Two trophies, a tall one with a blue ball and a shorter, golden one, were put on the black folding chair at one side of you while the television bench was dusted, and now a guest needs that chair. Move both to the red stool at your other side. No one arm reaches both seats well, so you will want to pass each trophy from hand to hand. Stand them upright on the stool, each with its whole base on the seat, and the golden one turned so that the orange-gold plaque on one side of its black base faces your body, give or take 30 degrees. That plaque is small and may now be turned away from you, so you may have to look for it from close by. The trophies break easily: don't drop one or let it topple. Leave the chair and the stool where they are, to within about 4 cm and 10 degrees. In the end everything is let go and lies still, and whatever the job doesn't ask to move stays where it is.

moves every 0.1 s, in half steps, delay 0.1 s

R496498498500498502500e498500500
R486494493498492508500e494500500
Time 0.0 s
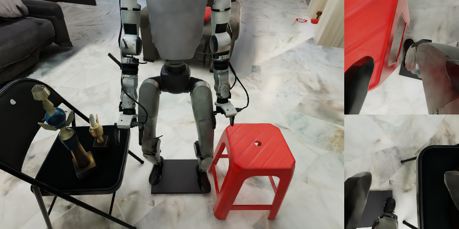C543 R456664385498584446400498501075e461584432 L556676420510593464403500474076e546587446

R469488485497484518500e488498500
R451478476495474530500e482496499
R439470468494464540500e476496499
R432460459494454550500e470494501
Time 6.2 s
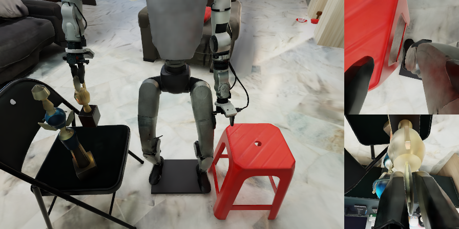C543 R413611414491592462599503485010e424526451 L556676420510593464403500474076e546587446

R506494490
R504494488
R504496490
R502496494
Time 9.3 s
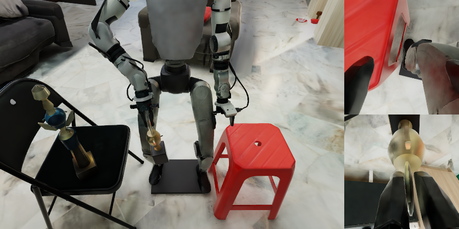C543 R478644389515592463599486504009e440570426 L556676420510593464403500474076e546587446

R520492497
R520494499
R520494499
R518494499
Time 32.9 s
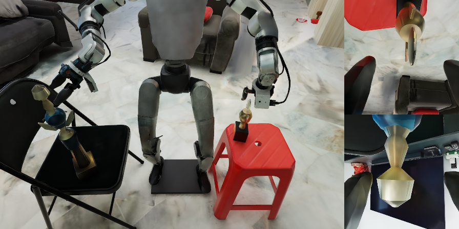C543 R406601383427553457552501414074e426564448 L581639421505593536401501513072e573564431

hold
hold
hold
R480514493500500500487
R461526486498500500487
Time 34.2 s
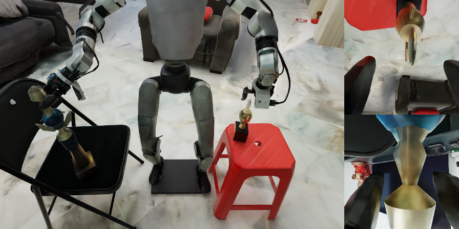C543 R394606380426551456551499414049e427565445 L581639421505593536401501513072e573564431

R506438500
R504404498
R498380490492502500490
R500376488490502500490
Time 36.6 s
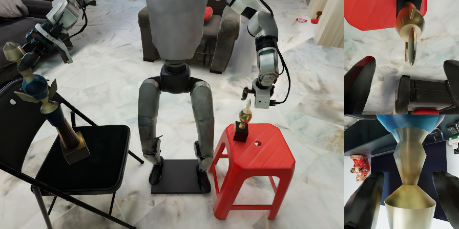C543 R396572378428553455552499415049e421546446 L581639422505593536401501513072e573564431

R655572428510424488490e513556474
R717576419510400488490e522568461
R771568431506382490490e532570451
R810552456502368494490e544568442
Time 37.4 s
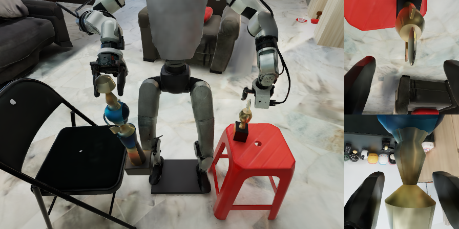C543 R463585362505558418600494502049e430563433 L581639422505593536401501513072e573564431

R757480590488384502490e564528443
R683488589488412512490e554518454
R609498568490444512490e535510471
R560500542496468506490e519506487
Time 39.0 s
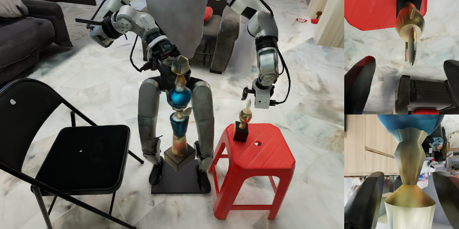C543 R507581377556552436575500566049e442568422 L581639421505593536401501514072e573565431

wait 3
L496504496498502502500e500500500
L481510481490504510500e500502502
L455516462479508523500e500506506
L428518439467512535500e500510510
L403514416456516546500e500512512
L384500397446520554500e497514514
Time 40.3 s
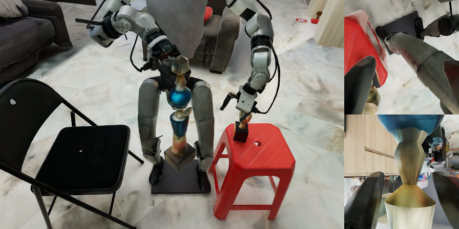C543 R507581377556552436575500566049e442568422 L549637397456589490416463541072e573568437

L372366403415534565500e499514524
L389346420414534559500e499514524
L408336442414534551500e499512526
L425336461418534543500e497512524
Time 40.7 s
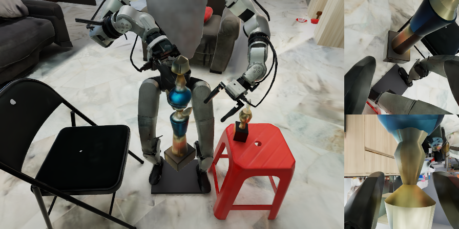C543 R507581377556552436575500566049e442568422 L532618385428562468437463568072e573570441

L443344480423530535500e497510520
L458364498431528527500e499508520
L472384507439522522500e499506518
L480408509451518516500e500504512
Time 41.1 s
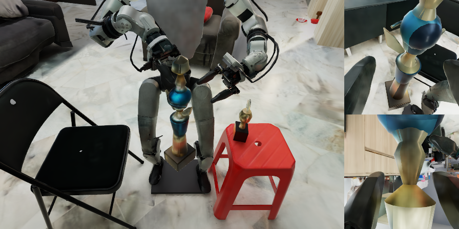C543 R507581377556552436575500566049e442568422 L524596383413533462456485589072e573572445

L486436507468512511500e498504506
L492462504482506505500e498502502
L496478502492502504500
L496486500494502504500
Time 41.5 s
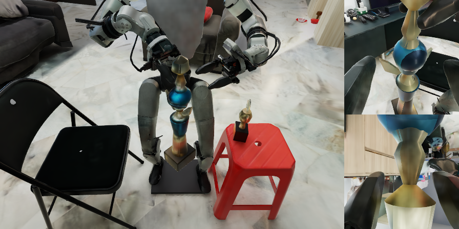C543 R507581377556552436575500566049e442568422 L522587384410522463462498592072e573572447

L496488500
L498488500
L498488500
L498490500
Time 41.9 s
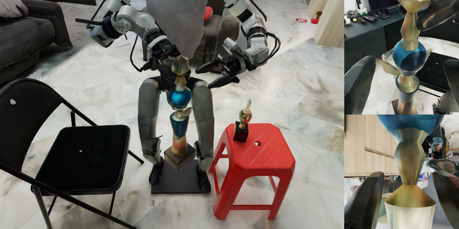C543 R507581377556552436575500566049e442568422 L522587384410522463462499593072e573572447

L498494500
L498496500
hold
hold
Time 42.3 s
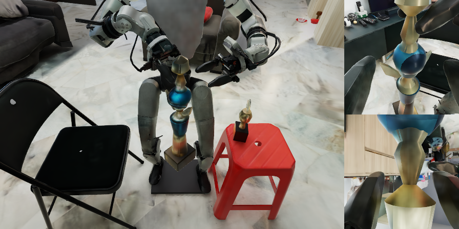C543 R507581377556552436575500566049e442568422 L522586384409520463463500593072e572573445

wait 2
L478506489e490508488
L429520471502498498500e469522463
L382534459502498494500e446532442
L389538470502500490500e448526446
L436530487502502490500e471512471
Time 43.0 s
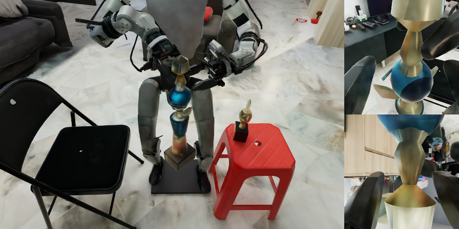C543 R507581377556552436575500566049e442568422 L505587378409519463463500593072e567576440

L480522499502500490500
L496512500
L498506500
L498504500
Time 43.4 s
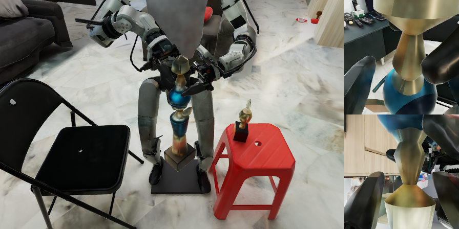C543 R507581377556552436575500566049e442568422 L503589378410522463463500593072e564577438

hold
L498502500500500498460
L500500500500500500460
L500500500500500500460
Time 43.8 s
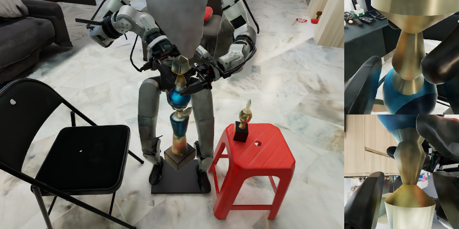C543 R507581377556552436575500566049e442568422 L503590378410523464463500593050e564577437

L500500500498500500460
L498498502500502500472
L498498502500502500472
L498498502500502502472
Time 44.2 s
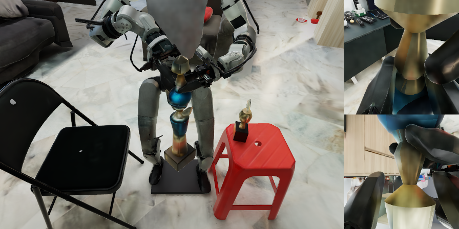C543 R507581377556552436575500566049e442568422 L503590377410523463462501592029e564577437

hold
hold
hold
hold
R500500500500500500520
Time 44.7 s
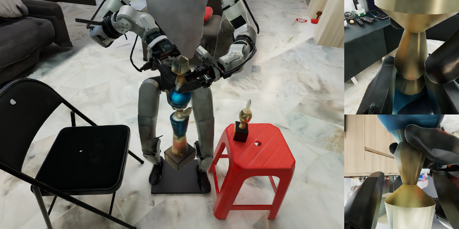C543 R507581377556552436575500566049e442568422 L503590377410523463462501592029e564577437

R500500500500500500520
R500500500500500500517
R498508502 L502494492
R498508502 L502492492
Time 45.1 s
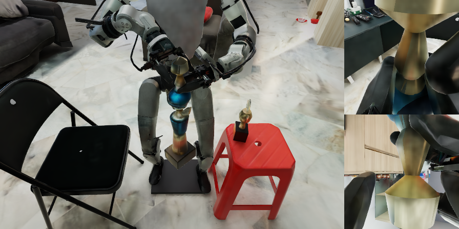C543 R507580377557550435575499566067e442568422 L503591379409524465464499593029e564577437

R498508502 L500492494
R498506502 L500494496
R473482531 L500496498
R446456562
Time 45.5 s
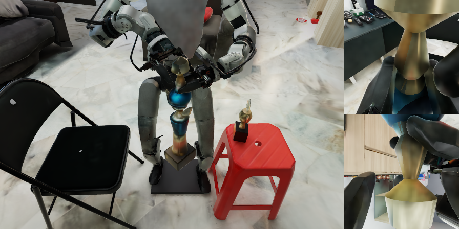C543 R506580377556551435576500566067e440567423 L503591378410523464463500593029e564577437

R431432585
R434428593
R463450565500496496500
R491470532500496494500
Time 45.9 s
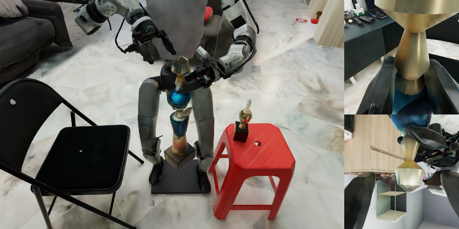C543 R494571390555553435576501565067e430560431 L503590378410523464463500593029e564577437

R506488506500498494500
hold
hold
hold
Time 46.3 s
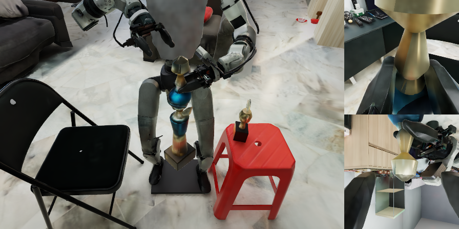C543 R493568392557551435575500566067e428558433 L503590378410523464463500593029e564577438

L504498496500496500490e500500504
L521496483500482506490e501504514
L547496466500462510490e501510528
L582498453501442516490e502514546
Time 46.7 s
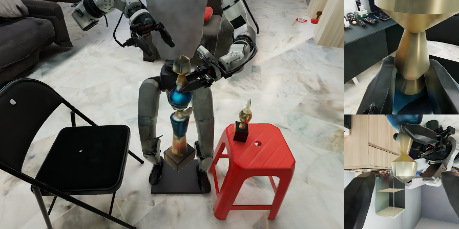C543 R494568392557551435575500566067e428558433 L505590376412521458457500590029e564578439

L620498445501424518490e502514558
L660498446499408518490e501512568
L700506462501396514490e499508578
L733510489504388510490e497502584
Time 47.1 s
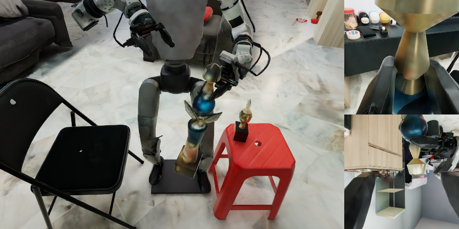C543 R494568392557551435575500566067e428558433 L531592367445515418416490554029e564580452

L755514524504384504490e497496586
L762514564506384498490e495488588
L756504598506388490490e493482584
L735494625509396486490e491478578
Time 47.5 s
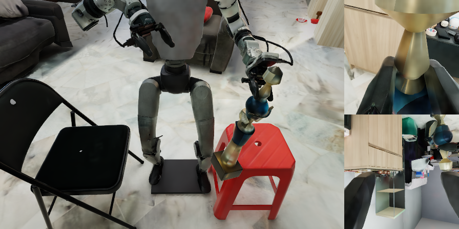C543 R494568392557551435575500566067e428558433 L571596373504519402401487494029e563579465

L703484638507406482490e491474568
L663476633507422482490e494474558
L620472611505442482490e494478544
L575476575505464486490e497484528
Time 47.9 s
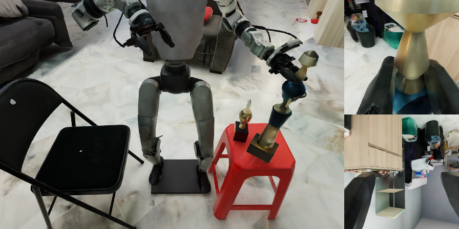C543 R494568392557551435575500566067e428558433 L607594398559522422421496439029e561576476

L538484540504482490490e499490516
L515492517504494492490
L506498510504500494490
L504502510506500494490
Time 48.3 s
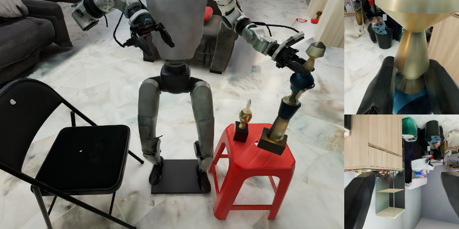C543 R494568392557551435575500566067e428558433 L611592402565520427425497433029e561575478

L506500510506500494490
L506500510506500494490
L504500506504500496490
L502498502
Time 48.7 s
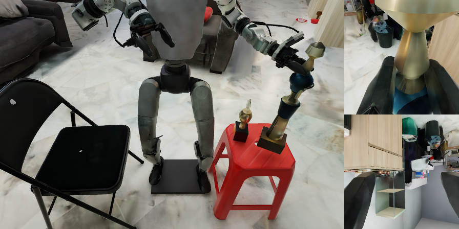C543 R494568392557551435575500566067e428558433 L611593403565521427426499433029e561575479

hold
hold
hold
hold
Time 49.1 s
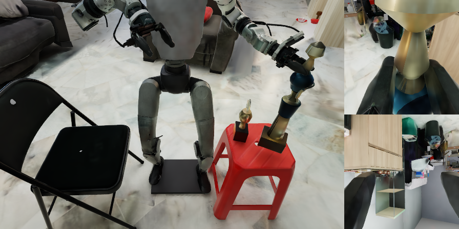C543 R494568392557551435575500566067e428558433 L611592403565521427426500433029e561575479

hold
L500512500
L498524502498500500490
L498526502
L496530500496500500490
L496530498
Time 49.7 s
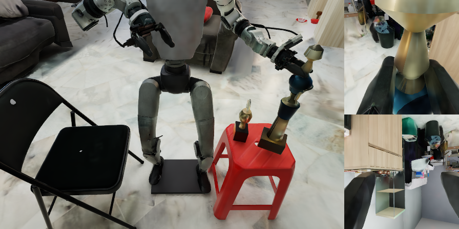C543 R494568392557551435575500566067e428558433 L611595404566520427426500433029e559576478

L496526498
L494528498
L496532498
L494530498
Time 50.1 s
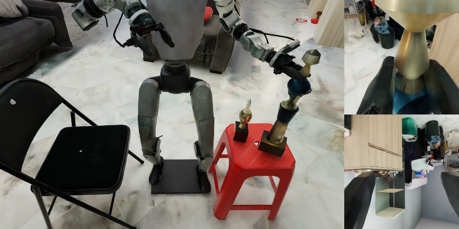C543 R494568392557551435575500566067e428558433 L611600404566519428426500432029e558578477

L496528498
L494526498
L494524496
L494522496
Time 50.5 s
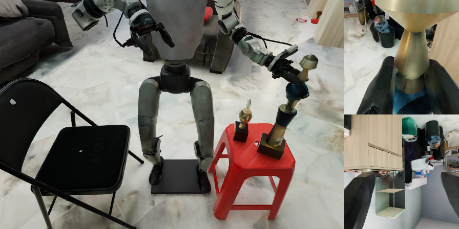C543 R494568392557551435575500566067e428558433 L612604404566519428426500432029e557579475

L494518496
L494516496
L492514496
L492514496
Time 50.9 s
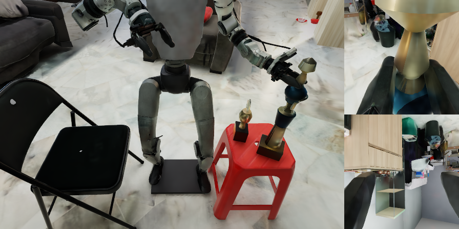C543 R494568392557551435575500566067e428558433 L612607404567519428427500432029e556580473

L492510496498504502525
L492510496498502504525
L492510498500502504521
L494522502506500506500
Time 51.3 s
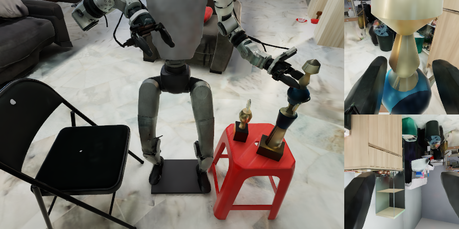C543 R494568392557551435575500566067e428558433 L612605403566515426426499433050e556581473

L494522502506500506500
L494522502506500506500
L494520502504500506500
L488508510502500504520
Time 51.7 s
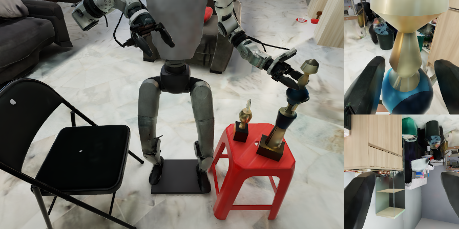C543 R494568392557551435575500566067e428558433 L611607403566517427426499433053e556580473

L483494515502500504520
L479484519500502502511
L479478517
L479480517
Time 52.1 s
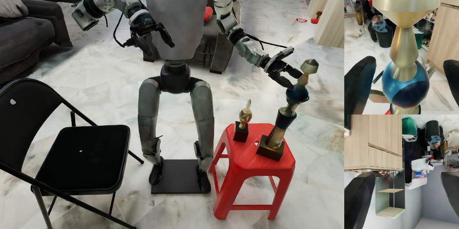C543 R494568392557551435575500566067e428558433 L609605406565518426425499434072e555579476

L479478517
L479480519
L481480519
L481482519
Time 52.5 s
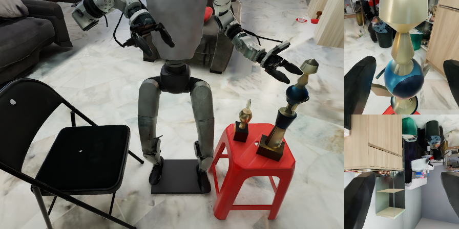C543 R494568392557551435575500566067e428558433 L605602409565518426425499434072e553577482

L481480521
L481480521
L481480521
L481480521
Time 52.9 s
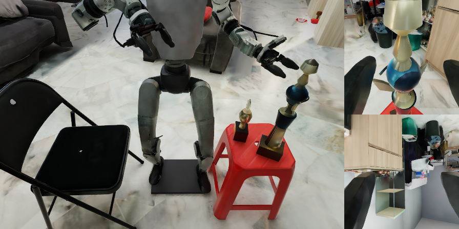C543 R494568392557551435575500566067e428558433 L602599413565518426425499434072e551574486

L481480521
L481480521
L481482521
L487488514
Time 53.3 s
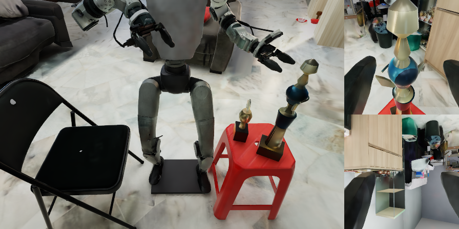C543 R494568392557551435575500566067e428558433 L599595417565518426425499434072e548571490

L494492508
L500498504
L500500506
L500500506
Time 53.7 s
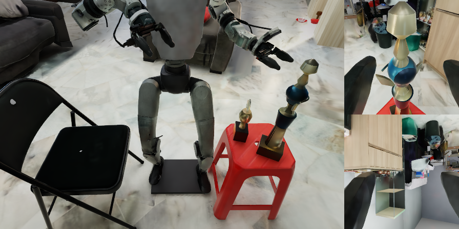C543 R494568392557551435575500566067e428558433 L598594417565518426425498434072e548570491

L500500504
hold
hold
hold
hold
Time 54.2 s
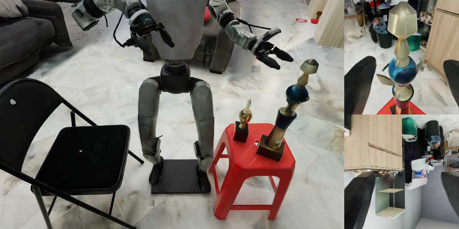C543 R494568392557551435575500566067e428558433 L598594417565518426425498434072e547570491

hold
hold
hold
hold
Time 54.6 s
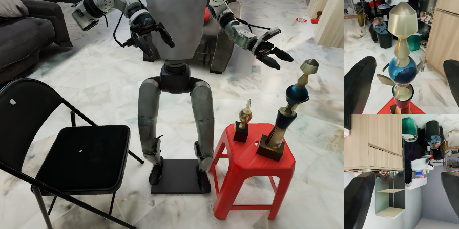C543 R494568392557551435575500566067e428558433 L598594417565518426425498434072e547570491

hold
hold
hold
hold
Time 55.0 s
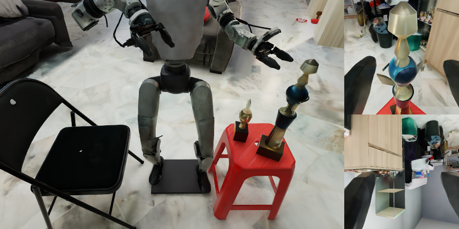C543 R494568392557551435575500566067e428558433 L598594417565518426425498434072e547570491

hold
hold
hold
hold
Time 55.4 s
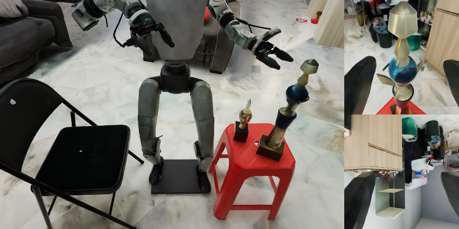C543 R494568392557551435575500566067e428558433 L598594417565518426425498434072e547570491

done
